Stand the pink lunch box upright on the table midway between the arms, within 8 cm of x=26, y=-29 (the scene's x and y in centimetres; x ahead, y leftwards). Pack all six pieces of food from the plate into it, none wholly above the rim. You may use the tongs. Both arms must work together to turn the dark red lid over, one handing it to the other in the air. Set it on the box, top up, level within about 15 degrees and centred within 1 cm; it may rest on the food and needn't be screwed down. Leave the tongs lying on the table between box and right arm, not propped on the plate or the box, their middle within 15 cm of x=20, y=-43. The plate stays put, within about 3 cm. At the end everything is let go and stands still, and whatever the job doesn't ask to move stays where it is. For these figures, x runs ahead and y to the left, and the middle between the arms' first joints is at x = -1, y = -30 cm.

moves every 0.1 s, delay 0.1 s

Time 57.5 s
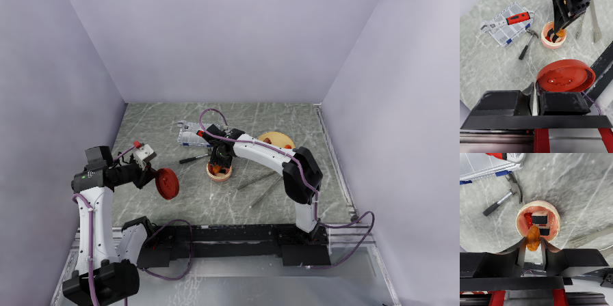C559 R490691352481592533595525483032 L438668330560558555568499427004

R481523510503497507500
R490532505501498503500
R492533504
R491526505
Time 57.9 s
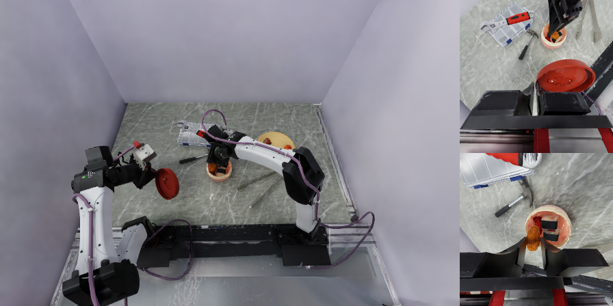C559 R487693354474589536593534484032 L438668330560558555568499427004

R491521505
R492519505
R494520503
R495521502498498499514
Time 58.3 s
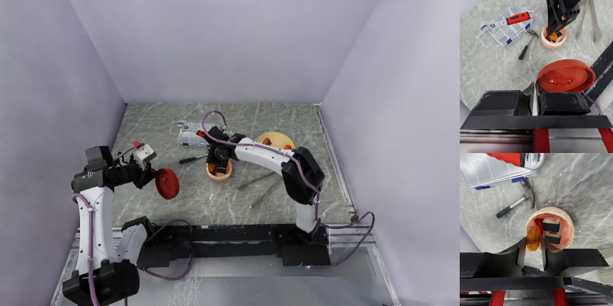C559 R486694355472588538592536485032 L438668330560558555568499427004

R496521501498498499507
R497520501498498498505
R499514500
R500505501
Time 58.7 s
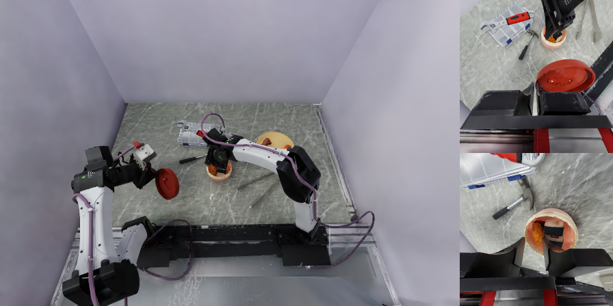C559 R485698355472589536592536486040 L438668330560558555568499427004

R502502500
R502502499
R503487500
R504473500499502498500
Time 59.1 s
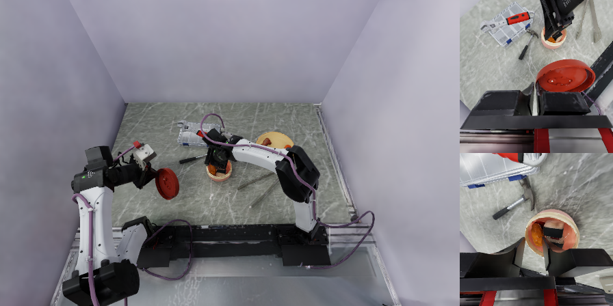C559 R484698356471589537592536487040 L438668330560558555568499427004

R521463510498508494500
R537454520498515491500
R559462533497521489500
R578473538496524486500
